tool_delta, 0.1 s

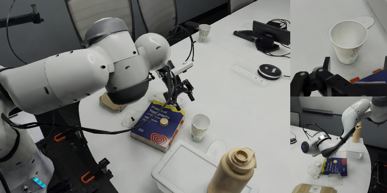R 191 742 694, 51 63 -59, -76 2 -65, 88. Camera 888, 0 70 71, 100 0 0

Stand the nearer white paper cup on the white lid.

R497497504500498496501
